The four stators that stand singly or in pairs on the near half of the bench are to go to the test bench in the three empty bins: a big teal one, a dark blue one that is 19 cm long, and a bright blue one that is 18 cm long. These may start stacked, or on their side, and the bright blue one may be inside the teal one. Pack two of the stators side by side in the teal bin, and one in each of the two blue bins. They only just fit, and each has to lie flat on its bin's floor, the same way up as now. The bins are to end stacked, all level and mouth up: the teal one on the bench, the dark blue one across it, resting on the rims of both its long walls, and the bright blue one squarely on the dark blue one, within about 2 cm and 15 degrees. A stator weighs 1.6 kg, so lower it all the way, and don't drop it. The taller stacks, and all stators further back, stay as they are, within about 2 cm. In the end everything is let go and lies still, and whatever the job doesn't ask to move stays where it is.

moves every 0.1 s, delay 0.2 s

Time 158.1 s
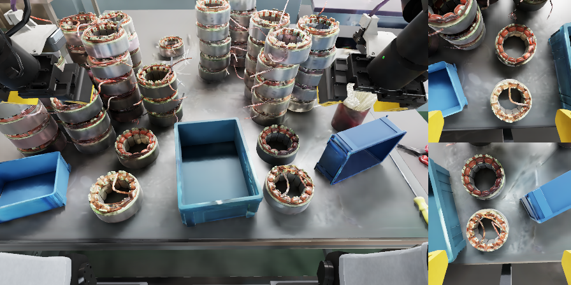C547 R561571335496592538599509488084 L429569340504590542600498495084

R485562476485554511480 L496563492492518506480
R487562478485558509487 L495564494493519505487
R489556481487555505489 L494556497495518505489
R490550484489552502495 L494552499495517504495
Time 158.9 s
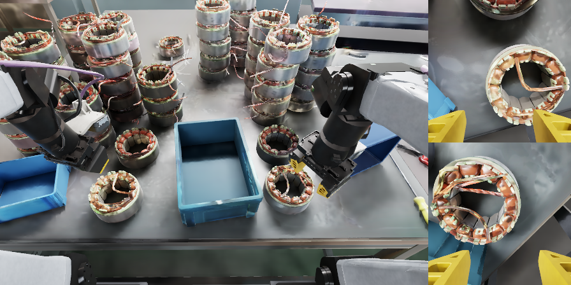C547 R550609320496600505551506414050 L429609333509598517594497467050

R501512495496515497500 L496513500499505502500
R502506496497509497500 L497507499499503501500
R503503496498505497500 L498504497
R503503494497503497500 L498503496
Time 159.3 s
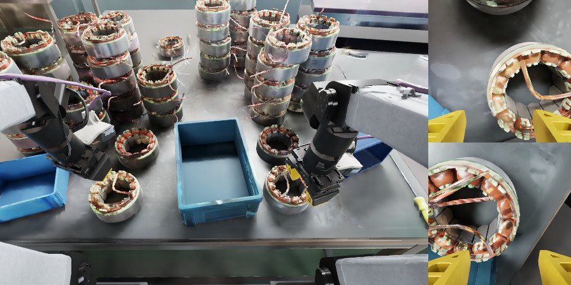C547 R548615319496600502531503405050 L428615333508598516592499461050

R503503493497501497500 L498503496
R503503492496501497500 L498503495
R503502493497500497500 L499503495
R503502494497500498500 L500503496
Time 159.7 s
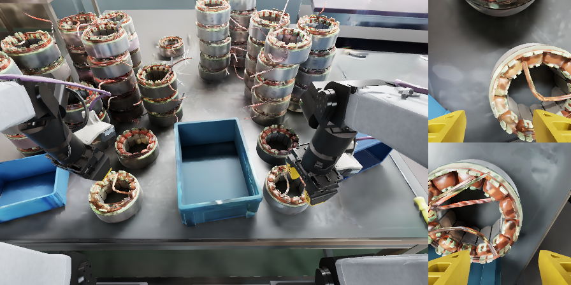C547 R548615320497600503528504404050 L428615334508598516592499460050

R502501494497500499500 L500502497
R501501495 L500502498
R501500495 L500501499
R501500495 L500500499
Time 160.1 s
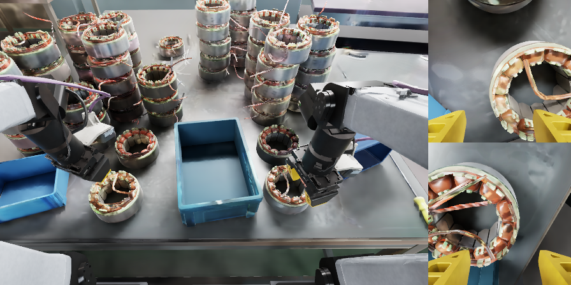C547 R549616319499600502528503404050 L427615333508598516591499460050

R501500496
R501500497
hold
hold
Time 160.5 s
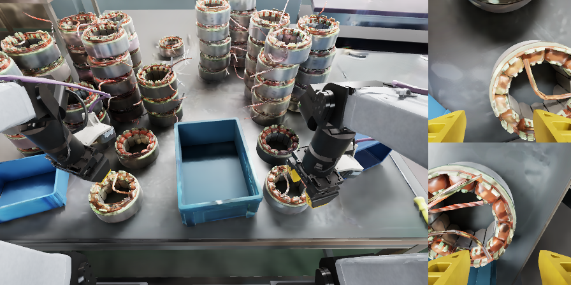C547 R549616318499600501528501404050 L427616333508599515591499459050

hold
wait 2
R500505501 L500506499
R500511502 L500511498
R500517503 L500517498
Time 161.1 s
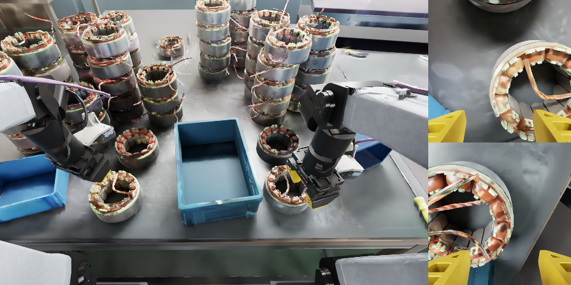C547 R549616318499600500528500404050 L427616333508599515591499460050

R500519507 L499519501
R499519512505500500500 L498518506
R499518515506500501500 L498518508503500501500
R499520516507500501500 L498519509503500501500
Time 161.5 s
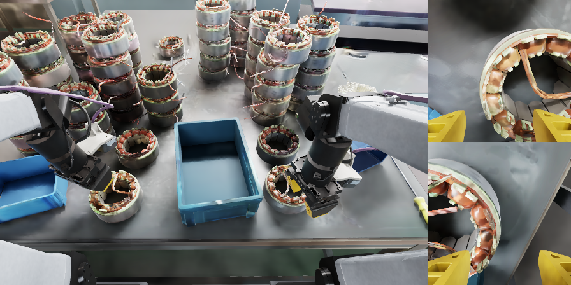C547 R549621314499600494528495404050 L428621330509599511592497460050

R499522516507500501500 L498521509503500501500
R499526513506500501500 L498519508504500501500
R499530514506500501500 L498515509504500501500
R500500500500500500500 L500500500500500500500
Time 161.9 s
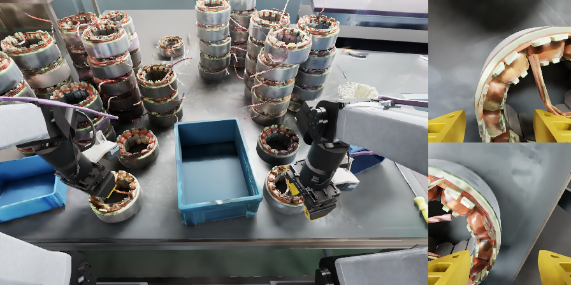C547 R549623315499600495528495404050 L428628330509599511592496460050

R500500500 L500500500
R500485501
R500486501 L500499501
R500488501 L500498501
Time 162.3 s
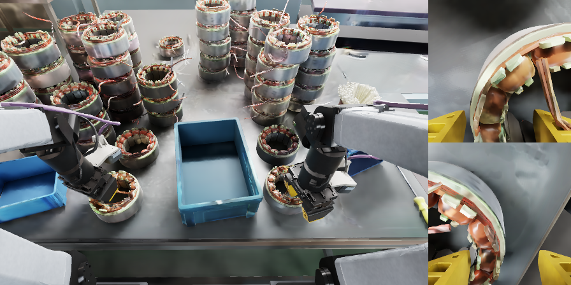C547 R549626315499600495528496404050 L428631330509599510592496460050

R500490501 L500498501
R500491501 L500498501
R500491501 L500499501
R500492501 L500499501
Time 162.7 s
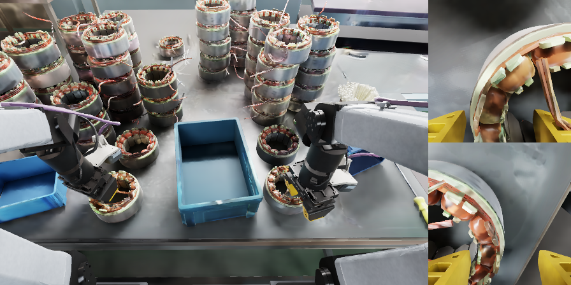C547 R549625315499600495528495404050 L428631330509599510592496460050

R500494502 L500499501
R500496502
R500499504 L500499501
R500500505503500500500 L500499501
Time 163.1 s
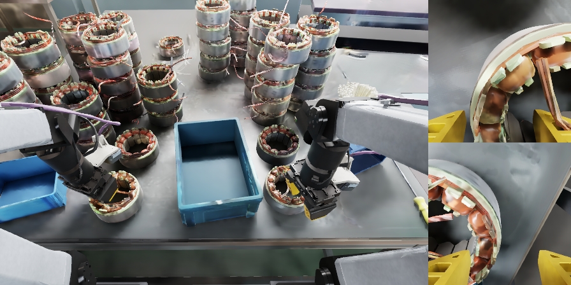C547 R549623314499600494528494404050 L428631330509599510592496460050

R500500505503500500500
R499501512506500501500 L498499506503500501500
R499502519509500501500 L497499511505500501500
R499505521510500501500 L497500512506500501500
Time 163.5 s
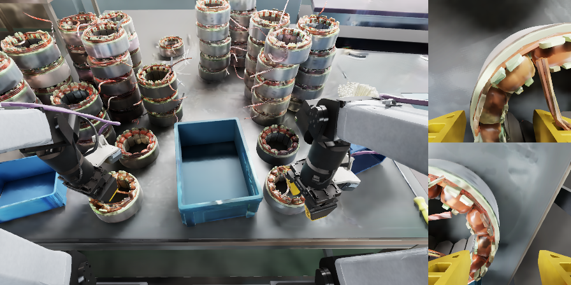C547 R549622314499600494528494404050 L428631330509599510592496460050

R499508521509500501500 L498500511505500501500
R499511516507500501500 L498500509504500501500
R500515510505500500500 L499501506503500501500
R500519503502500500500 L499501505
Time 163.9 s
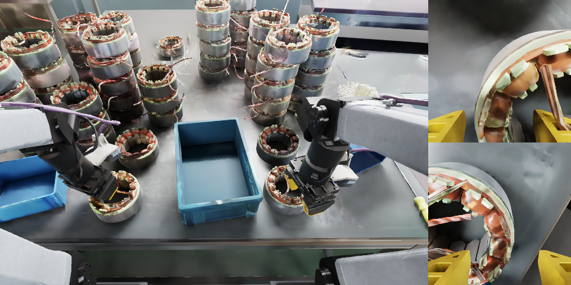C547 R549622318499600500528500404050 L427631331508599512592497460050

R501521498499500500500 L499501505
R501517499 L500501504502500500460
R501513501 L500501503502500500460
R500512501 L500501502501500500470
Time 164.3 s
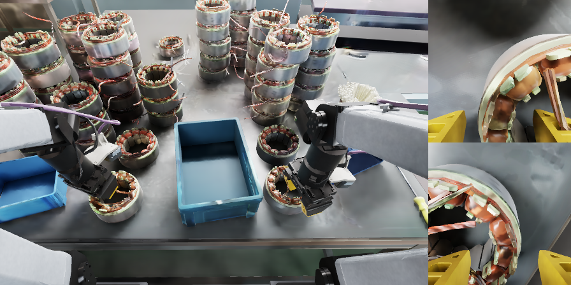C547 R549625318499600502528502404050 L427630332508599514592498460040

R501512501 L501501500500500499474
R501512500 L501501500500500499474
R501512500 L501501500500500499474
R501510500
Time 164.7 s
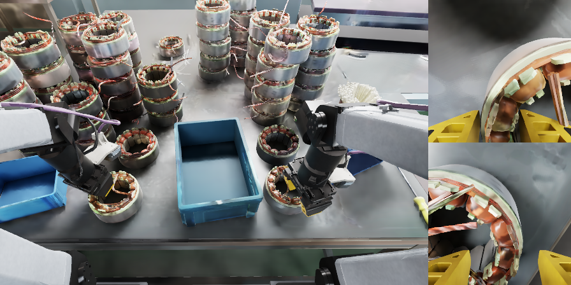C547 R549625318499600502528502404050 L427630332507599515591499460027

R500505501
R500502502501500500460
R500501500500500500460
R500500499500500500470
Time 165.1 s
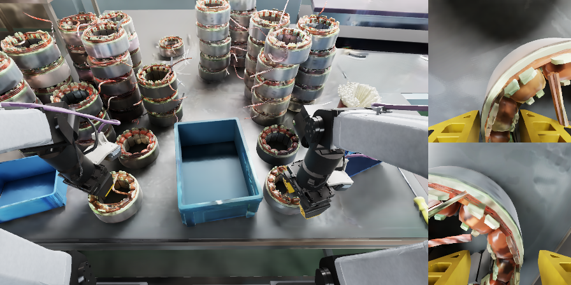C547 R549628318499600501528501404040 L427630332507599515591499460027

R499500500500500500475
R499500501500500500475
R499500501500500500475
hold
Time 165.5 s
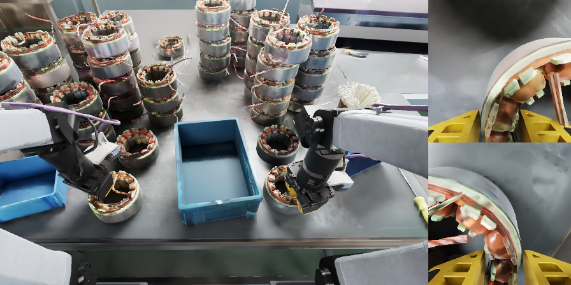C547 R549628318499600501528501404026 L427630332507599515591499460027

hold
L501494500
L501487500
L501474500
L501460502
R499493501 L501446501
R499486501 L502433504
R499473501 L504428509506500498490
R499459501 L505427511509501498490
R499446501 L506435507509501498490
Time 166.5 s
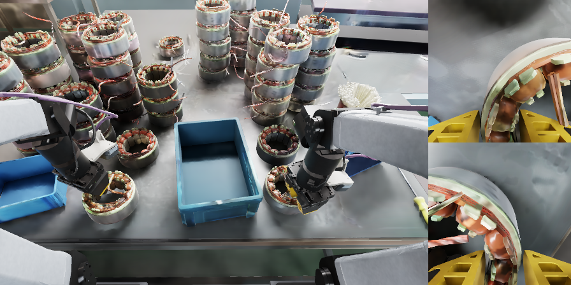C547 R549628318499600500528501404026 L426625330505600507592498460027

R498435507504500501490 L507441502507501497490
R497433516509500502490 L508451499506501497490
R496434520513500502490 L508457499507501497490
R497442517513500502490 L507460501508501497490
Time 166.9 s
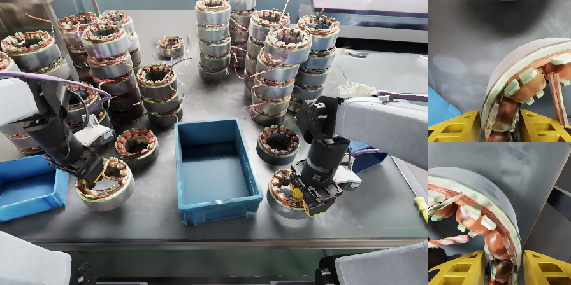C547 R550620313501599489528490405026 L425617333505600509592499460027

R497449511511500502490 L507460503509501497490
R497458507510500502490 L507460505510501498490
R498463506510500502490 L506460505510501498490
R497466509511500502490 L506462505510501498490
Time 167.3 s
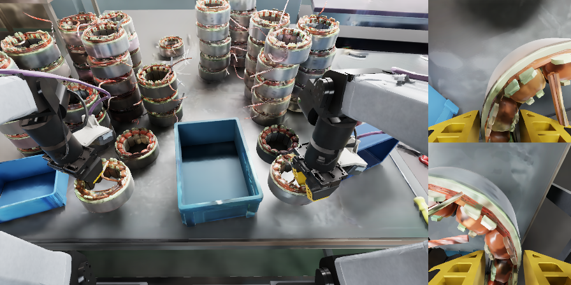C547 R550612316501600492528492404026 L425616331505600507592498460027

R497466512512500502490 L506469505508500497490
R497466514513500502490 L506480504505500497490
R497466514514500502490 L505492503502500497490
R497469514513500502490 L502499503
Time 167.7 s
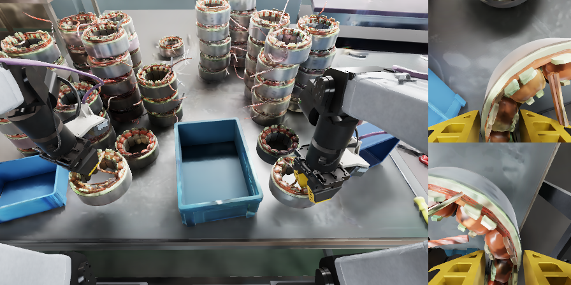C547 R550612315501599489528489405026 L426608332505599513591501460027

R497475512512500502490 L500500503
R497484510508500502490 L499500505
R498493507504500501490 L499500505
R498498506 L499500505
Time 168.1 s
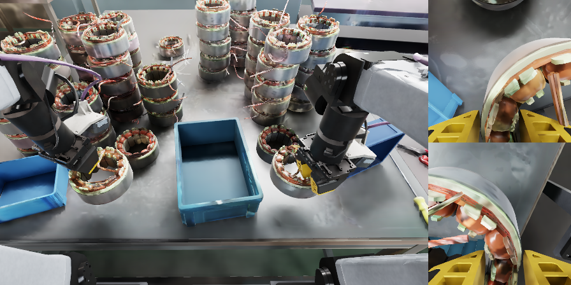C547 R550604317500600497528498404026 L427606331508599513591499459027

R498500506 L499500505
R498500507 L499500505
R498500507 L499500505
R499500505 L499500504
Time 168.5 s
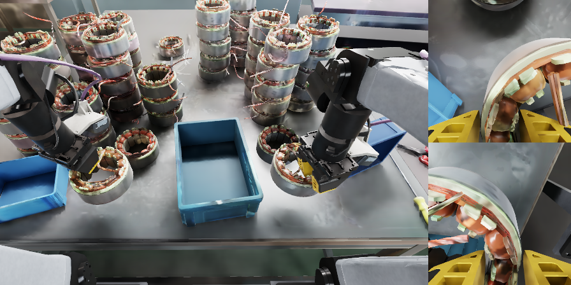C547 R550603316500600498528498404026 L427606332508599513591498459027

R499501505 L499501503
R499501504 L499501502
R499502504 L500502501
R499502504 L500501501
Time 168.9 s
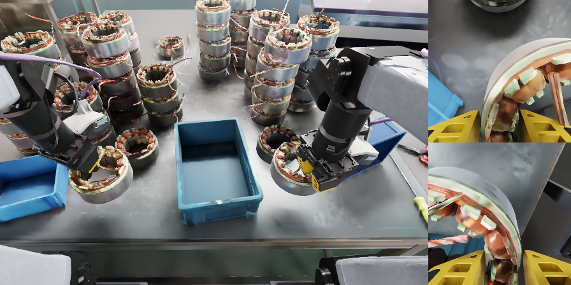C547 R550603317500600499528498404026 L427606332508599514591499459027

R500501504
R500501504
R500501503
R499501502
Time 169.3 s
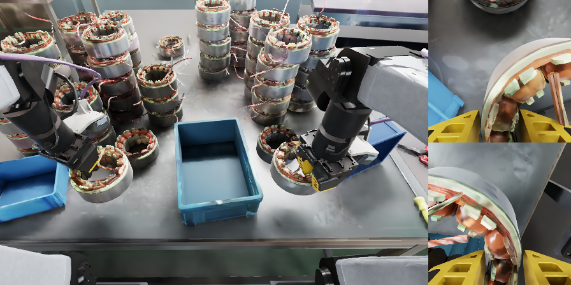C547 R550603317500600499528499404026 L427606332507599514591499459027

hold
hold
hold
hold
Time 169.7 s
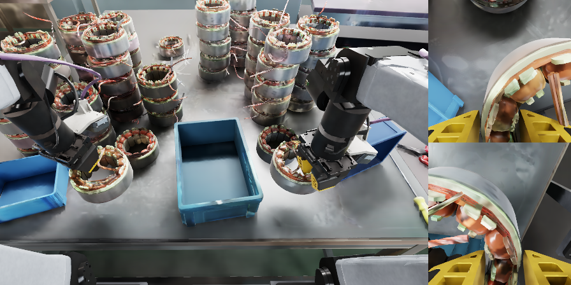C547 R550603318500600499528499404026 L427606332508599514591499459027

hold
R500496500500496500490
R500492500500492500490
R500488499500486500490
R500485497499482500490
R498486494498477500490
R496488492496472499490
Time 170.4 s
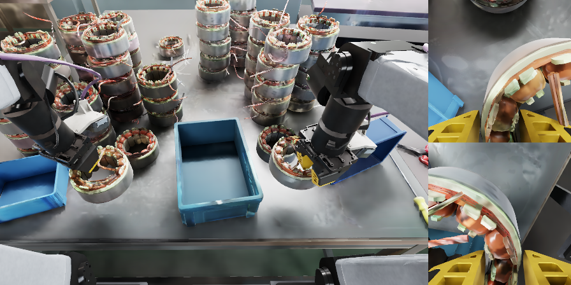C547 R550601319500600502532502405026 L427606332508599514591499459027

R488490495496465499490
R481491498496460499490
R470493505497457499490
R463495509497456499490
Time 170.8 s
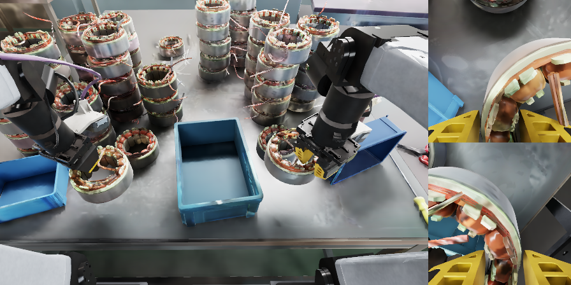C547 R548597321500600503557502418026 L427606332508599514591499459027

R459498511497456499490
R459499512497457499490
R464500510498458499490
R467499510499458499490
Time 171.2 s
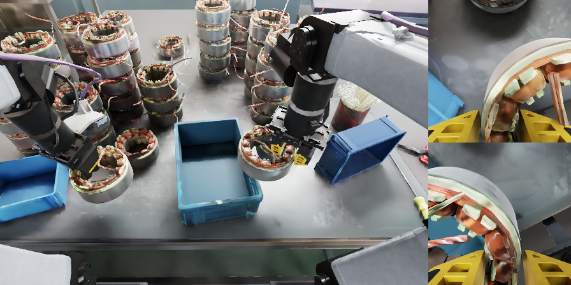C547 R537595326500600502584501445026 L427606332508599514591499459027

R474498507500459500490
R479498505499461500490
R480499504499462500490
R478500504498462499490
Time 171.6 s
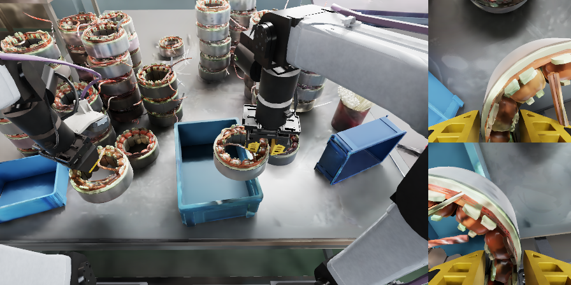C547 R525595332501600502599500488026 L427606332508599514591499459027

R472503505498459499490
R467505506497457499490
R467506505497458500490
R470506504497460500490
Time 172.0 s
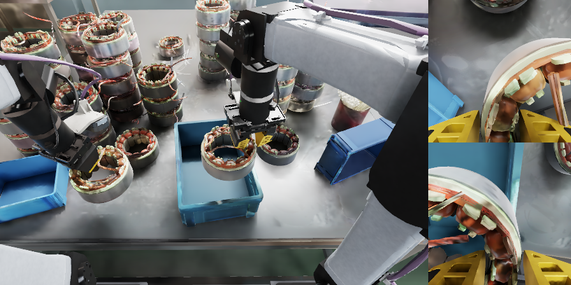C547 R517596337502600503597497524026 L427606332508599514591499459027

R477505501497466500490
R482503498496470500490
R488502494496476499490
R492501492495481499490
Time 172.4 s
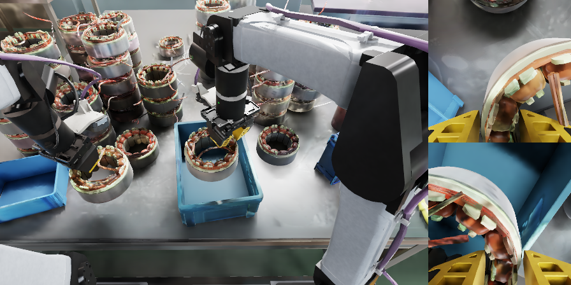C547 R507599342501600505582496557026 L427606332508599514591499459027

R497500488495487499490
R501499486494492499490
R503499485494495499490
R503499484494496499490
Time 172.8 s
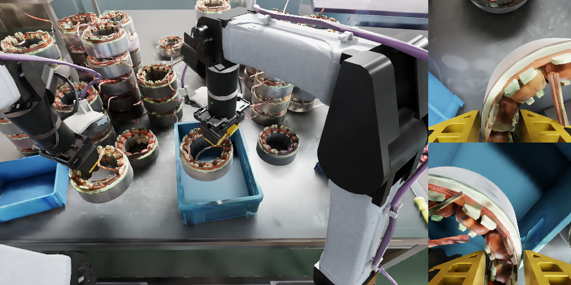C547 R504599345500600506572495569026 L427606332508599514591499459027

R503499484494497499490
R503499484494497499490
R503499485494498500490
R503499486495499500490
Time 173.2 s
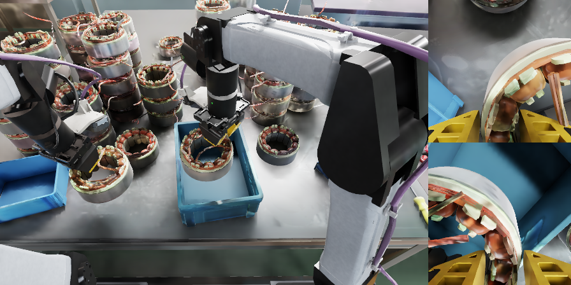C547 R503599345501600506570495571026 L427606332508599514591499459027

R503499487495499500490
R503499489495500500490
R502498491497500500490
R502498493
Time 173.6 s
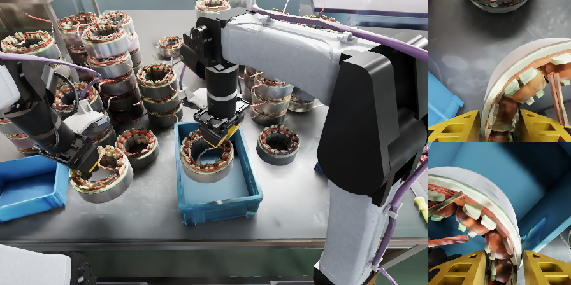C547 R503599343501600504569496572026 L427606332508599514591499459027

R501498496
R501498498
R501498498
R501499498
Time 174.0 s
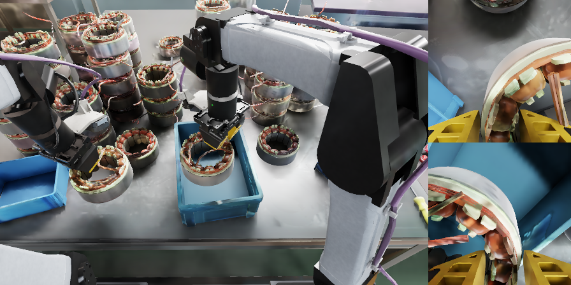C547 R504599342501600502569498572026 L427606332508599514591499459027

R503504497500500501490
R504510495500499502490
R504517495
R502519498501499503490
R498521504503499504490
